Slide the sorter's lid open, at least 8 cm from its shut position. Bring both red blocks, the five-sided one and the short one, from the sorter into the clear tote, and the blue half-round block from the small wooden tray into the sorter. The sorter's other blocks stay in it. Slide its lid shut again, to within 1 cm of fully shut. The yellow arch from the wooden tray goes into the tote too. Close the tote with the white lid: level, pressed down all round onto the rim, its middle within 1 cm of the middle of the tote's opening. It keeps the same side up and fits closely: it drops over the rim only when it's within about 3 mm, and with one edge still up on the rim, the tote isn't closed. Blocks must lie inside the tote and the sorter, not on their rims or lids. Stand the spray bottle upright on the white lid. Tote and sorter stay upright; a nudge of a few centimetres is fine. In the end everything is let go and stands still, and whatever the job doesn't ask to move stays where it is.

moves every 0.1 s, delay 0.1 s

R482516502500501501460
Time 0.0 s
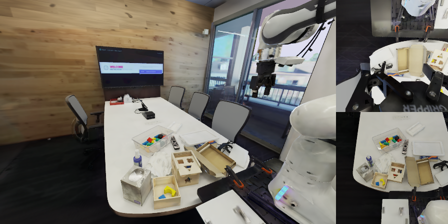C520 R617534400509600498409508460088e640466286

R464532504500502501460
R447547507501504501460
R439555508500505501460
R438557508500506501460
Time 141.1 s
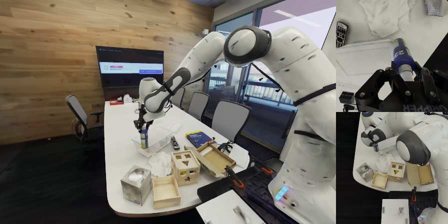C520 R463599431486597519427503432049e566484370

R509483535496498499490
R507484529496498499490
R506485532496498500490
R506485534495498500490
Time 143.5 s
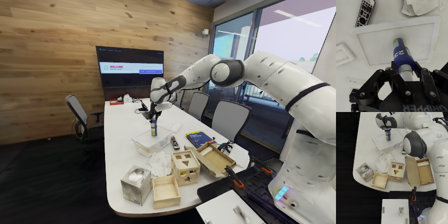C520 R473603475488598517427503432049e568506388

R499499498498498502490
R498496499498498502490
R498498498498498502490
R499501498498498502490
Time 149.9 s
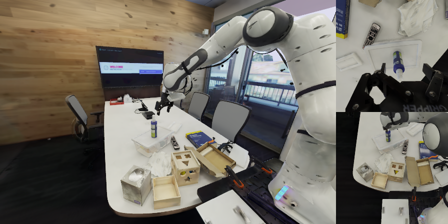C520 R493580455486598515428500431089e585471374

hold
hold
hold
hold
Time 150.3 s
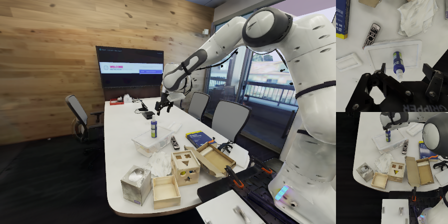C520 R493580456486598515428500431089e585471374

hold
hold
hold
hold
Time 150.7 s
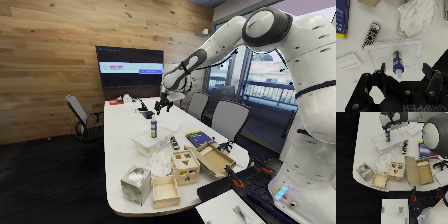C520 R493580455486598515428500430089e585471374

done
